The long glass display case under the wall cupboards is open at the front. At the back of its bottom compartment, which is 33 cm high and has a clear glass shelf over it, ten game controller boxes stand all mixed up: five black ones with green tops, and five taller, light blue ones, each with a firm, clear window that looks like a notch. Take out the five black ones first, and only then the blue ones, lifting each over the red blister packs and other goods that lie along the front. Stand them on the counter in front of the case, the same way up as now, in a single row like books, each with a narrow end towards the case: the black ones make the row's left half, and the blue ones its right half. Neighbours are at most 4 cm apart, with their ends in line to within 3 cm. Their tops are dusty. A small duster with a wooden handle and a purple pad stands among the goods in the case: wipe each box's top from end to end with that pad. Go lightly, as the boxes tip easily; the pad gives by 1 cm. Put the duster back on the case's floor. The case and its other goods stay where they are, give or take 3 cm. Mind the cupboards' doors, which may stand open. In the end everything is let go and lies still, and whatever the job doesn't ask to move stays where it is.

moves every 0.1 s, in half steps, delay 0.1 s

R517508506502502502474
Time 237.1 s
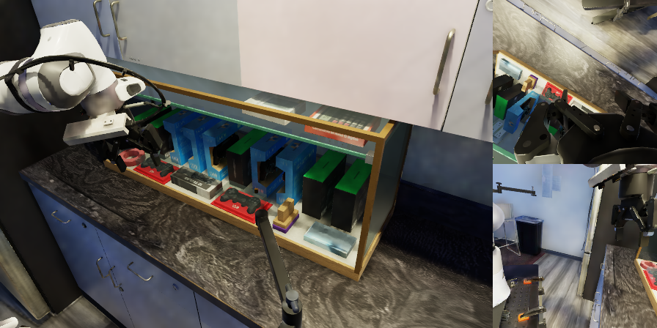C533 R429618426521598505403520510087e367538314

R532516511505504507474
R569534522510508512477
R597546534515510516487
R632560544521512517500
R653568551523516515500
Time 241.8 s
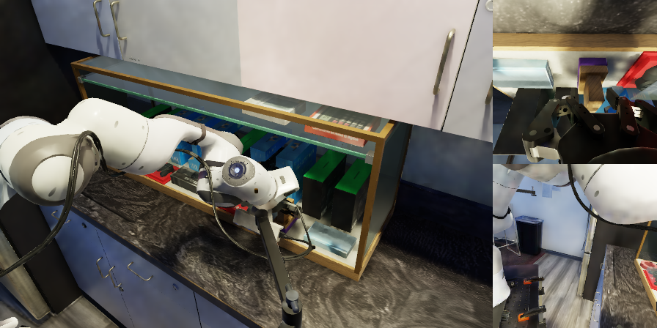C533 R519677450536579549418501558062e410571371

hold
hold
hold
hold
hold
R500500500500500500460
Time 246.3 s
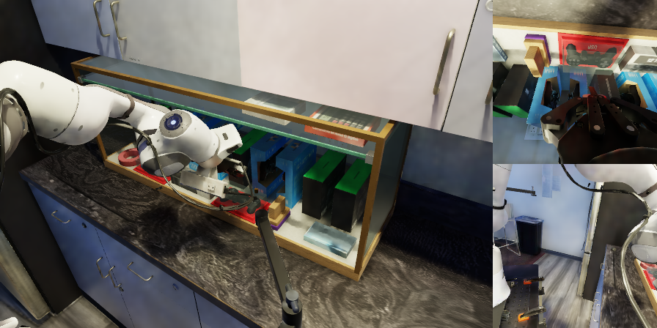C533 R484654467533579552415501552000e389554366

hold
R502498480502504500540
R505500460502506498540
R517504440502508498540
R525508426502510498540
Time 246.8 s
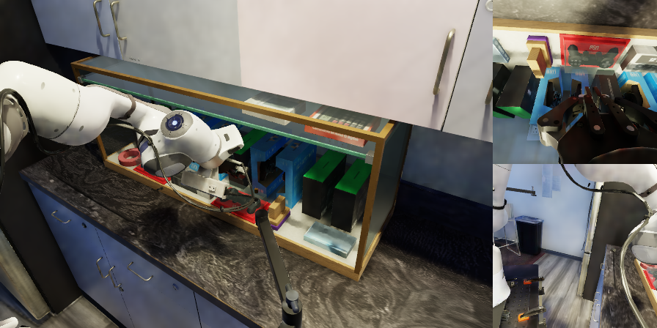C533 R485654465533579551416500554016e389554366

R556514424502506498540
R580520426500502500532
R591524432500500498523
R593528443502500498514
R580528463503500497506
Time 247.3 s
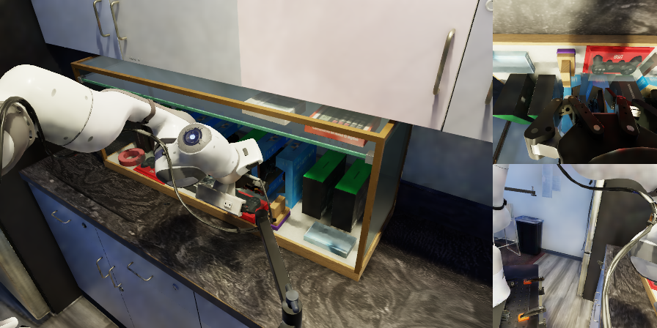C533 R498657451534580550418499557058e395554363

R567528476
R542522495
R521514507
R508508512
R501504513
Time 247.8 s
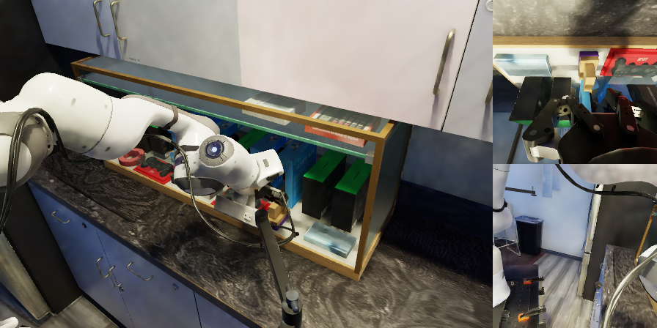C533 R508661445535580549418500558061e401557362

R502504511
R503504507
R503504505
R504504501
hold
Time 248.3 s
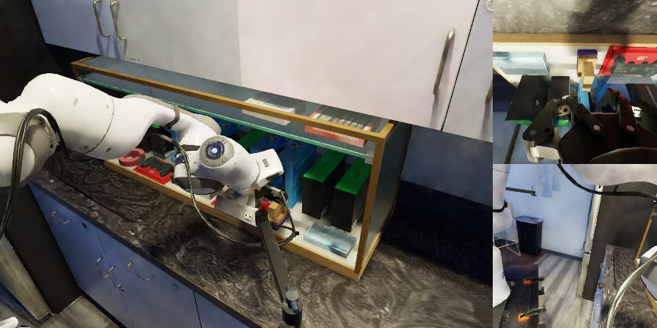C533 R508661447535579551418499557061e401557363

hold
hold
hold
hold
R503516505
R506534512
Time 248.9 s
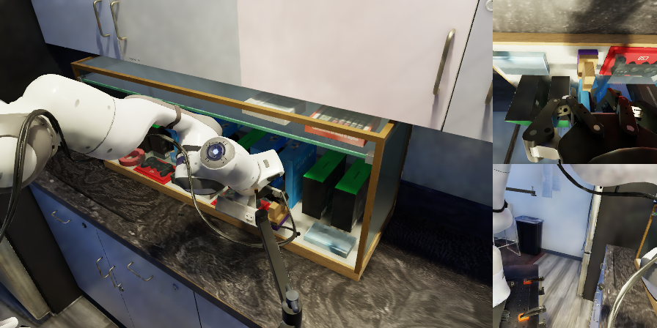C533 R508661447535579551418499557061e402558363

R512554519
R521568527498500498500
R526566530
R528556531
R527542527
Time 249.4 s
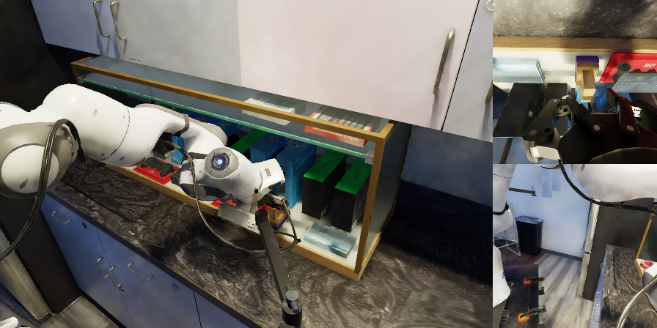C533 R509671450534579551417499556061e406563366

R524528522
R521518517
R517514514
R512508511
R509504506
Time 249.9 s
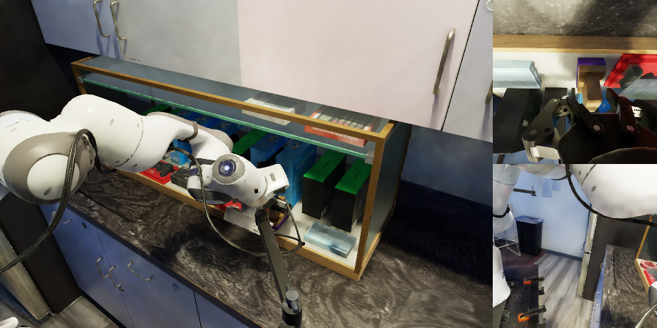C533 R512676453534579551417499556061e409569370

R505500503
R506498501
R504498501
hold
hold
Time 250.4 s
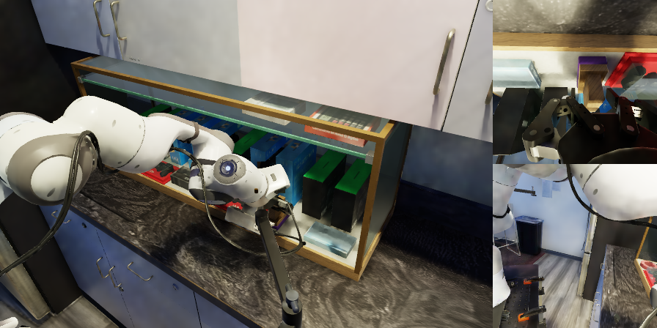C533 R513677454534579551417500556061e410570370

hold
hold
hold
hold
R500500500500500498460
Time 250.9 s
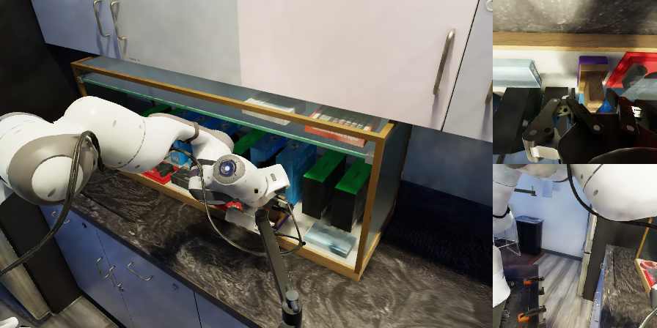C533 R513677454535579551418500557061e410570370

R500500500500500498460
R498500500500500500460
R500500500500500500460
R500500498500500500460
R500500498500500500470
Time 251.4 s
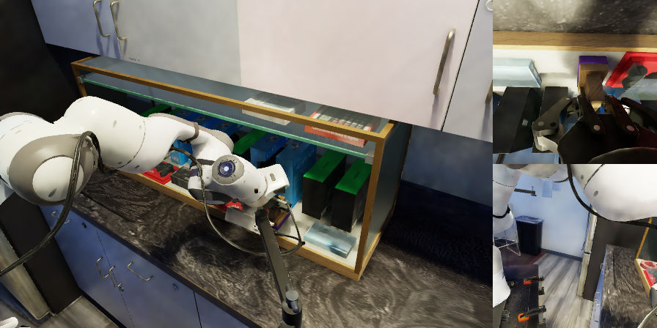C533 R513677454536578551418501557026e410570370

R500500498500500500477
R500500500500500500477
R500500500500500500477
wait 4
R495482495
R490466490
R478444487
R467426482
R451420483
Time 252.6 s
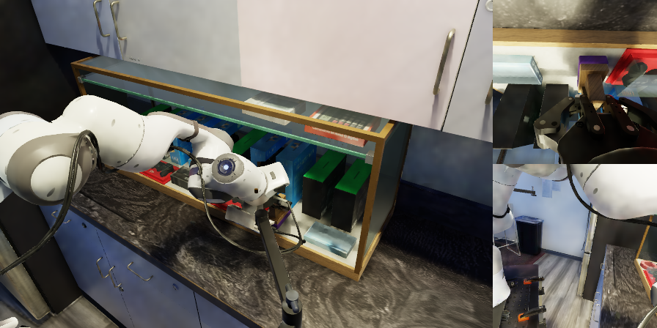C533 R513674454536578551418501557023e409569370

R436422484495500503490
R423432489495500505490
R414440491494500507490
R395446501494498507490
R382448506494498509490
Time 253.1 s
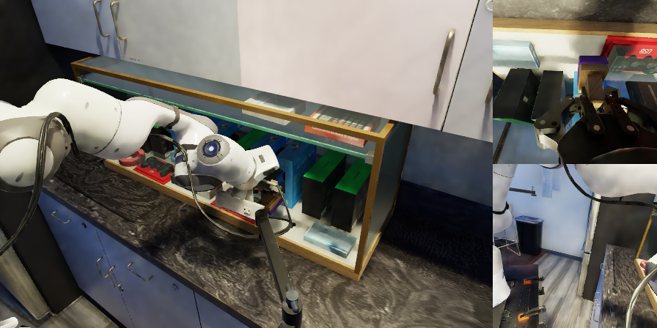C533 R506662456537577551417503556023e401561367

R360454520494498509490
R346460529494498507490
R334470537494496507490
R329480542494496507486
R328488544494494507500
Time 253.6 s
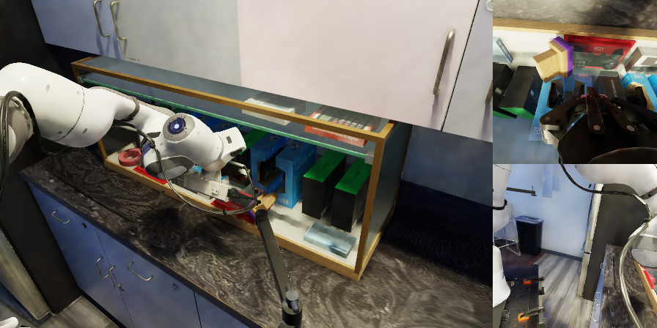C533 R483655466534579551415502553002e389554366

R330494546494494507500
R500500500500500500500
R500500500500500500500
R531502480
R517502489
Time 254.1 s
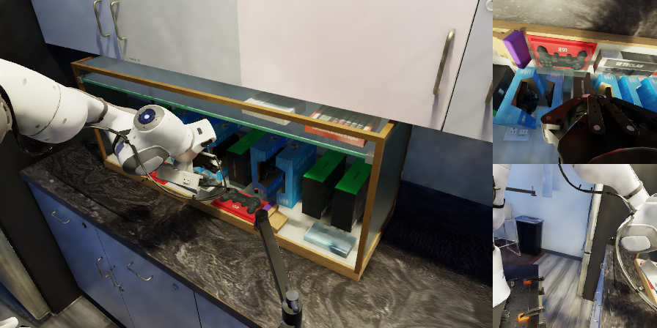C533 R467654474531580552413502550000e382552367

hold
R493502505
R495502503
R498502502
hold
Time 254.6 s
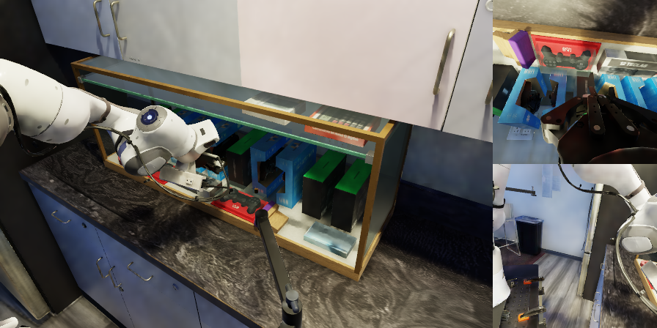C533 R468654474531580552413502550000e383552367

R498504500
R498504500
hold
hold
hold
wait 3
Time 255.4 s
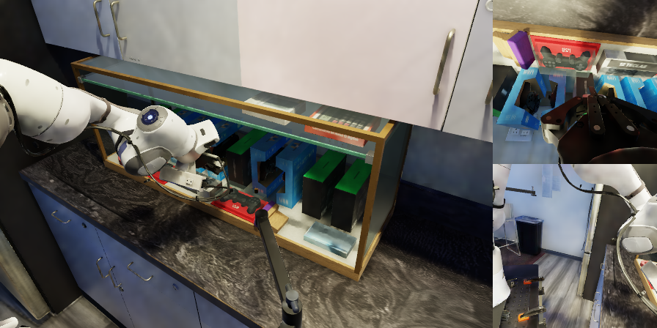C533 R468654474531580552413502549000e383552367

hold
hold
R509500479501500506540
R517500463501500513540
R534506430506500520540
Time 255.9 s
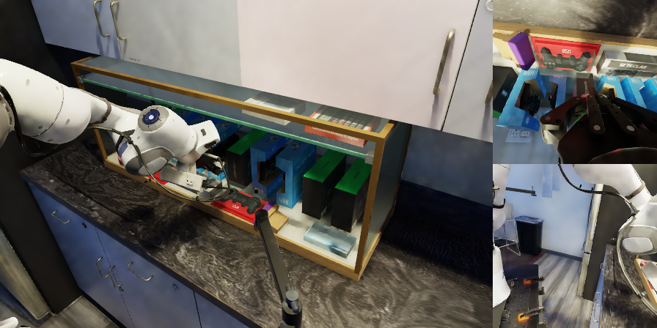C533 R469655473530581551413500550007e384552366

R548508406511500525540
R567520386520502521540
R580530379523506515540
R581544387525510508540
R578556399522512501540
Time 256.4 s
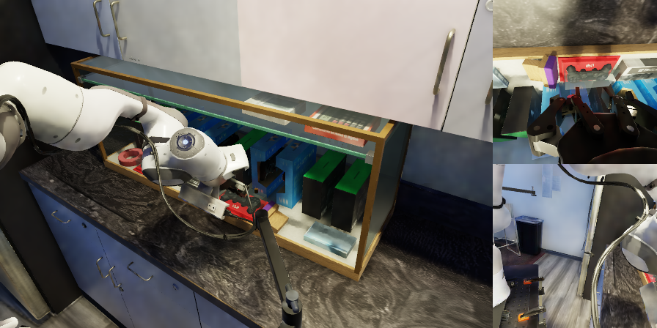C533 R483661454522580556417485554051e393552360

R565562418519514496532
R560564435514514493523
R549554456510512492515
R544546469508510492506
R526528485504506493500
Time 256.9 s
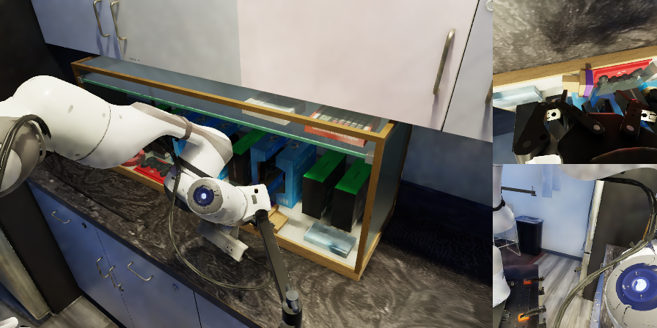C533 R496671438528573562422479559088e402554356

R513516497501502494500
R503508503
R497504503
R496504501
R496506499
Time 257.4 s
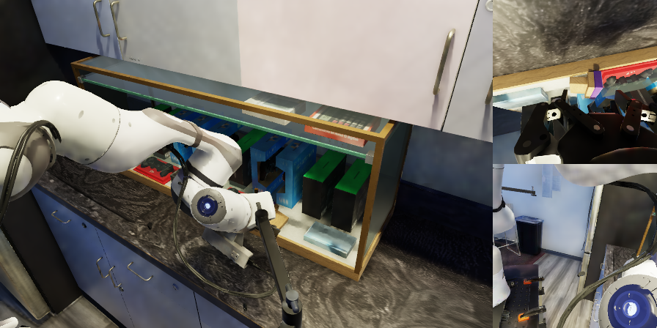C533 R499673437530572563423479560087e404556357

R497506497
R499506496
R499504494
R501502494
R501500496
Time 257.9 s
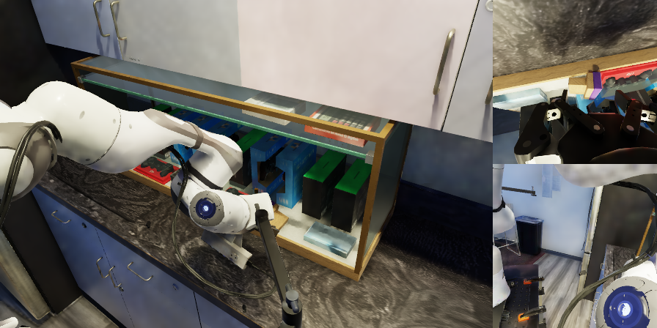C533 R499673437530571564422480560087e405556357

hold
hold
hold
hold
hold
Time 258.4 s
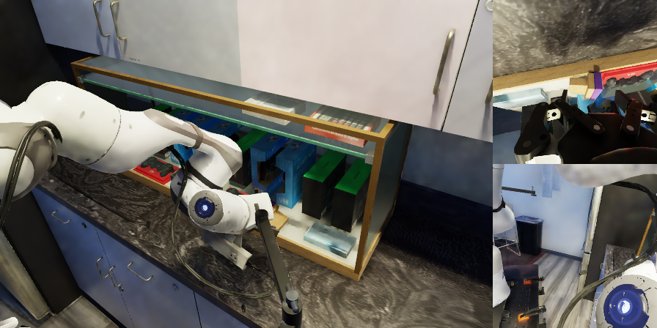C533 R499674437531572563422481560087e405557357

R506510510502502498500
R514522520505502497500
R525536534505502495500
R533546544505502495500
R537546545505500495500
R537542545
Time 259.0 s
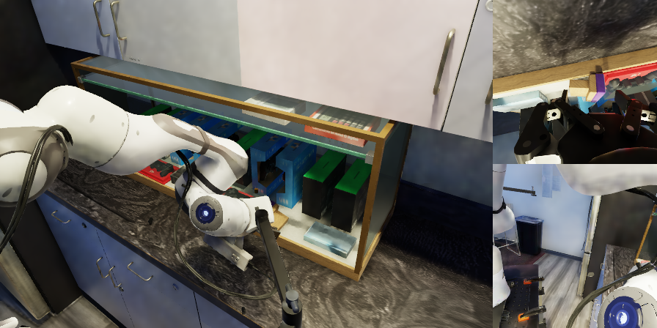C533 R501677440533569564423480561087e407560360

R532532540
R527522537
R522516531503500497500
R517512526
R512508519
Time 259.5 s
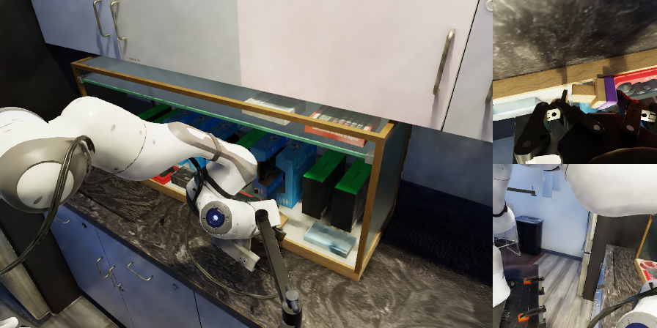C533 R505683445534568565423480561087e412566363

R509504514
R508500512
R506500510
R504500509
R502500509
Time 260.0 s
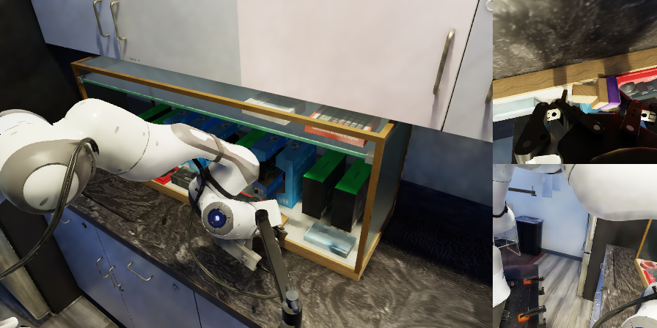C533 R506683446534568565423480561087e412567364

R503502507
R503502503
hold
hold
hold
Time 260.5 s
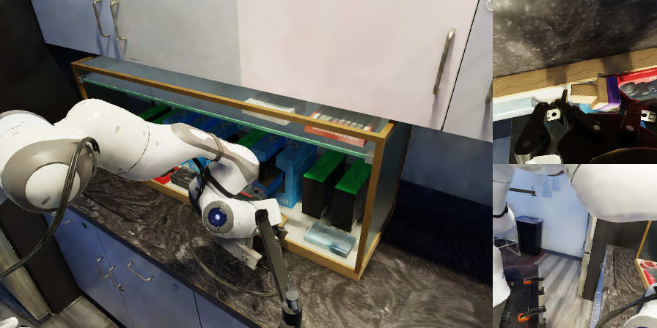C533 R506684447534568565423481561087e412568365

hold
hold
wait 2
R498498502500500500460
R498498502500500500460
R498498502500500500460
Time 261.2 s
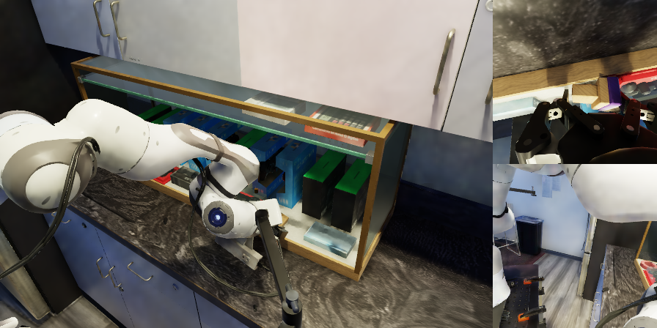C533 R506684447535568565423481561079e412568365

R498498500500500500460
R498500498500500500460
R499500496500500500460
R499500496500500500460
hold
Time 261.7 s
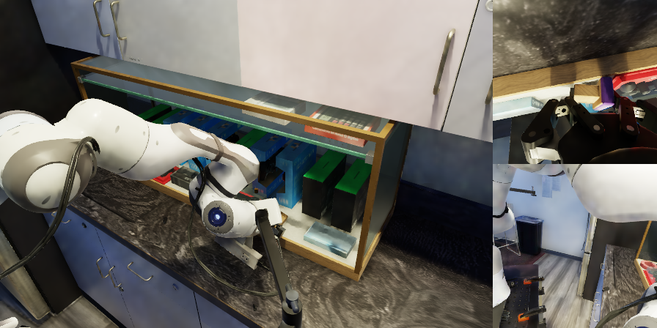C533 R506684447535567565423481561065e412567365

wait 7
R494482490498498502490
R487466483497498503490
R476444470492496506490
R465422463490496508490
R450414458488494510490
R436414455487492511490
R427428459483488511490
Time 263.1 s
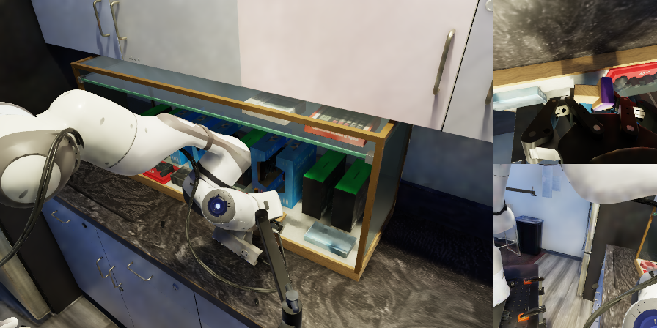C533 R504676442531572563421482559065e408561362

R419440468483486511490
R412452482482480508490
R407460494480474508490
R405466505476468507490
R403470513472464504490
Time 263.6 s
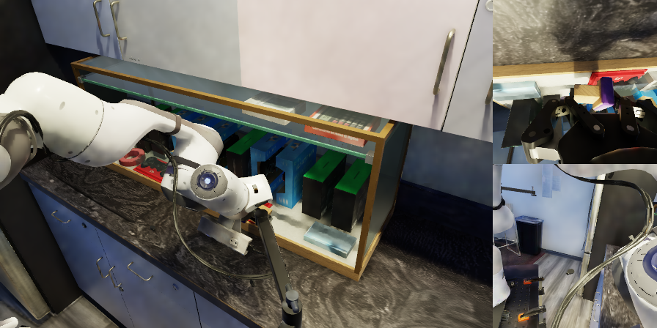C533 R493668437522580556415487551065e399552356

R398472524469460501490
R395474532466456498490
R393476538462454494490
R395478540463454492490
R396482542462456487490
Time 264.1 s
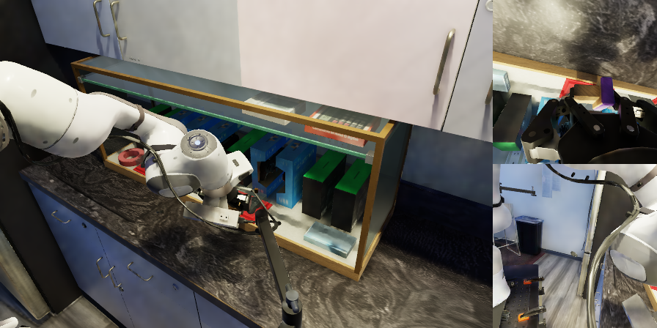C533 R476665442509590542404498526065e391548355

R401484541461458483490
R403486542462460479490
R403486542463460475490
R404484544463460471490
R404484544464462467490
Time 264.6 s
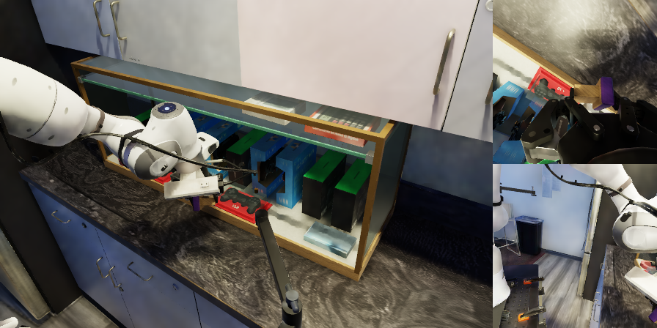C533 R457665451511597522401512495065e384547357

R408482547467464464490
R409482551470464460490
R412480554473466455490
R414480556476466452490
R414480563481466449490
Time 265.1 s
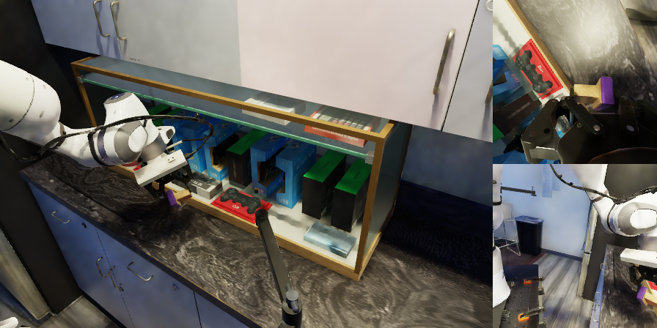C533 R438665459529595507411530465065e377547360

R415482567485468447490
R414486571492468445490
R413490577496470444490
R410494582503470441490
R407496586507470440490
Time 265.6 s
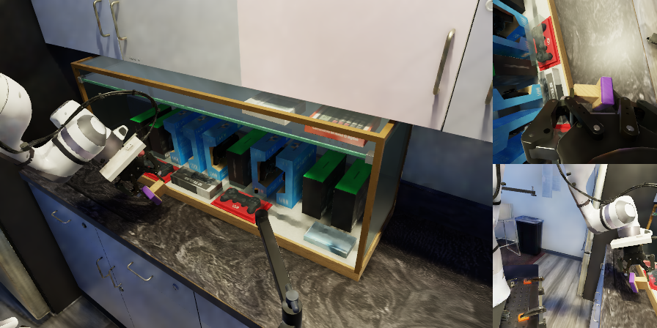C533 R419664468555583509435549442065e368548364

R404500589515470442490
R401502593523468444490
R401508593530468447490
R401514593535468453490
R409526588537472461490
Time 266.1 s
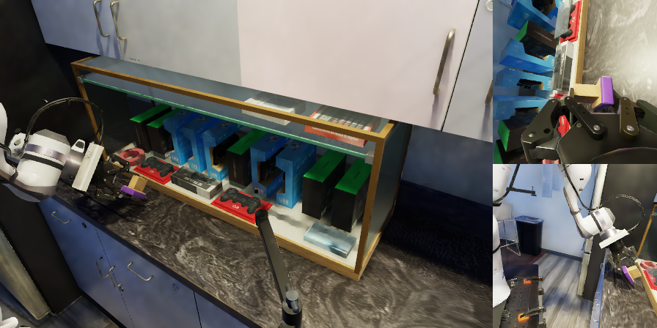C533 R399667479575560528468569435065e357552370

R413538585538474469490
R432544577531482478490
R446548568526486483490
R462540559519490488490
R470532553516494491490
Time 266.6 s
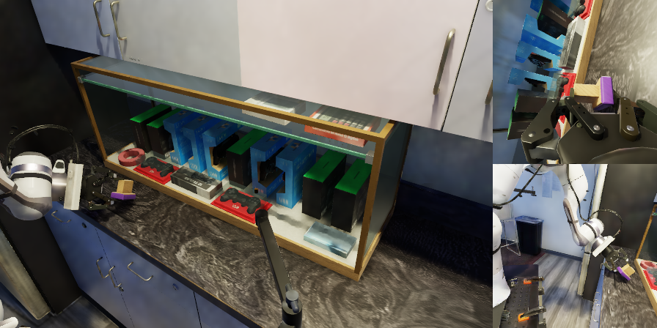C533 R386677486578544545487581442065e347560378

R477516546515496495490
R481502541513496497490
R482492535513496497490
R483488531513496497490
R483488529511496496490
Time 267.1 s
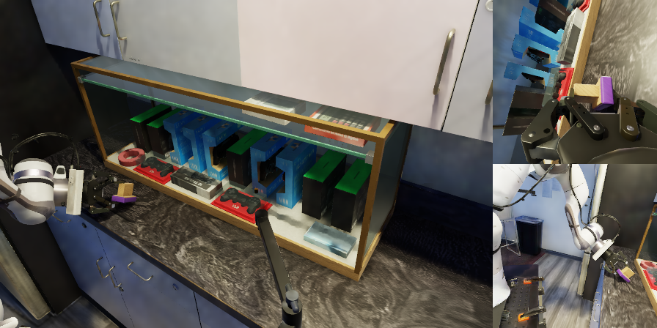C533 R385681489578542546489582444065e344565382

R484490527511496496490
R485494523509496498490
R488498516506498499490
R494500509
hold
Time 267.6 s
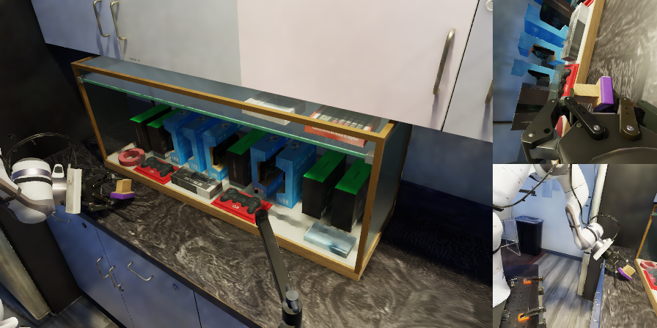C533 R383680492578539549491585447065e344566383

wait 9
R503506497
R503514497
R503520497
R500524498
R500524498
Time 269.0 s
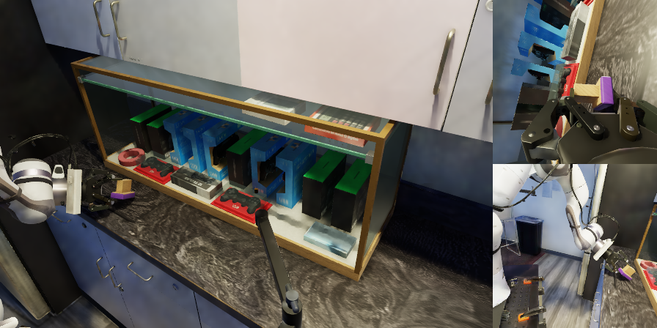C533 R383681493578539549491585448065e343567383

R500522500
R499518504
R499514504
R497512505
R497510505
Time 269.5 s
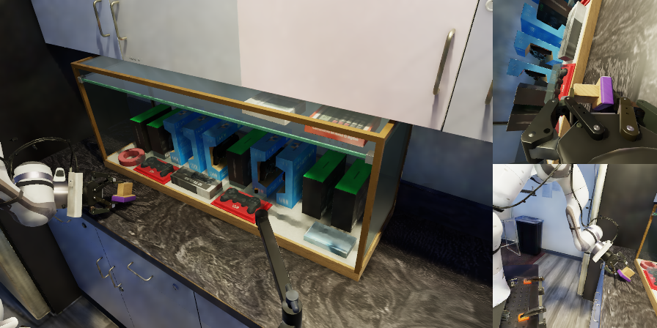C533 R383683492578539549491585447065e343568384

R496508507502498500521
R496508507502498500521
R499508506502498500521
R499508504500500500514
R500508502500500502505
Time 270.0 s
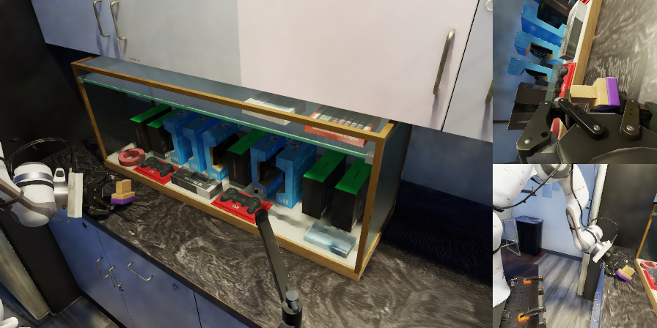C533 R383683492578538550492585448083e343568384

R500506502
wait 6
R497502493
R496502489
R495502476
R493500466
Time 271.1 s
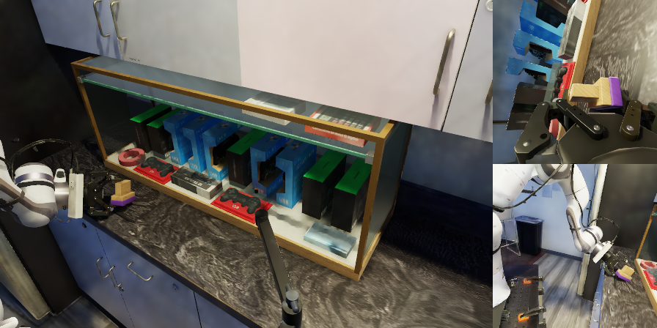C533 R383684492578538550491585448085e343568385

R492500455
R491494449
R490488444
R491482441
R491478439
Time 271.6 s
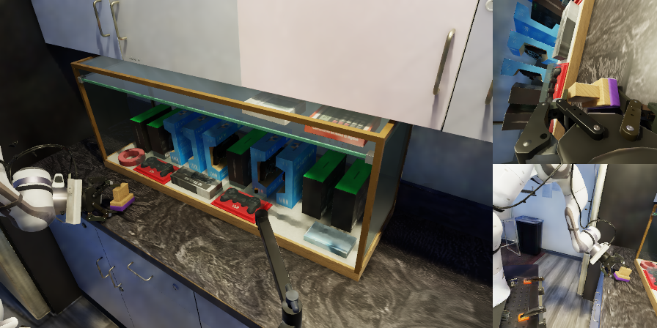C533 R382687488577540549490584447085e343568384

R492478435
R492476437
R493476439
R496476452
R498476463501500494500
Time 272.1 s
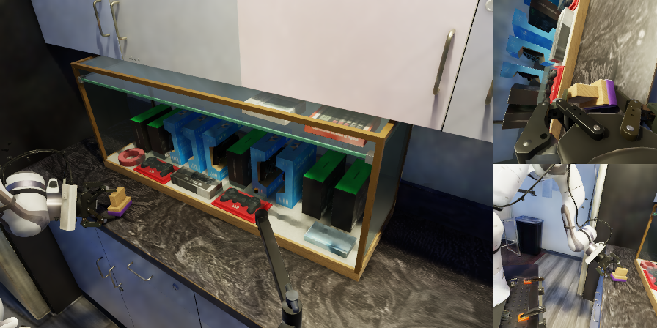C533 R380687481577541549489584447085e342565381

R500476471501500494500
R501476476503500495500
R501474478503500495500
R501474478503500495500
R500478482
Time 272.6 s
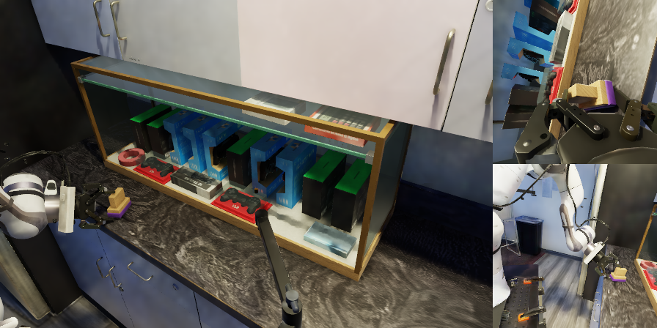C533 R380687479577540549490584447085e342563380

R501484488
R501490494
R504496499
R504502501
R503504503
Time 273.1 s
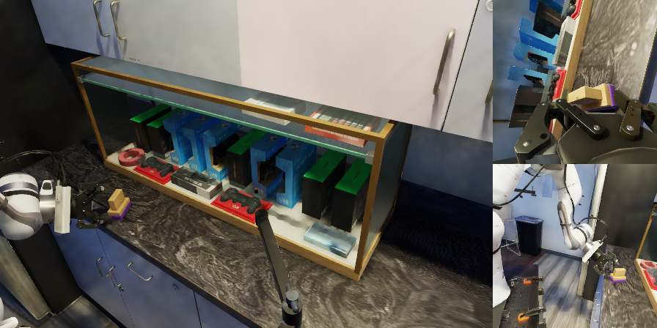C533 R380683477578539550491585448085e342561378

R501506504
R499506504
R499506504
R499506504
R499506504
R499506504
R499506504
R495498487
R492490470
R490478455
R490466444
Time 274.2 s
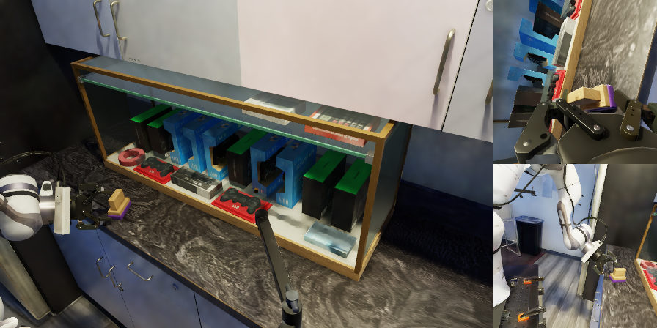C533 R380684476577539550491585448085e342560377

R492448445496504507500
R495436448493506515500
R499438451488512528476
R498446454483516541476
R499460461484518554479
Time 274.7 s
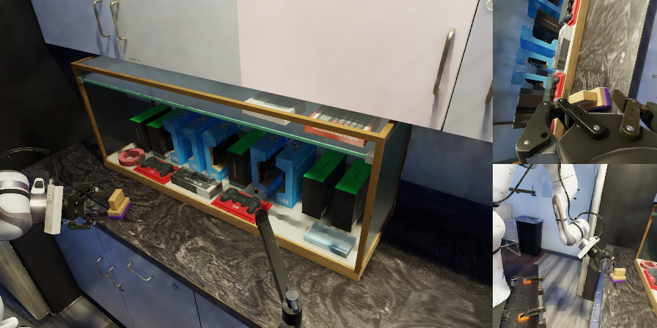C533 R378678469576544547484583447077e345554370

R501466467486520561489
R500474471492520564500
R497476477496522563500
R496480483502522562500
R493480486507524561500
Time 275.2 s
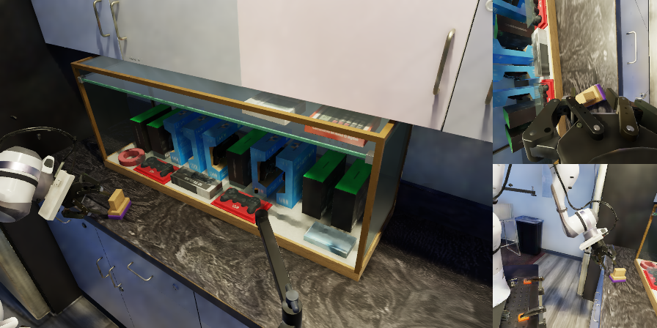C533 R378674466561571535449569449061e355547362

R494482492511526560500
R495484495514526558500
R496484501516528555500
R497486505519530553500
R498486510521530552500
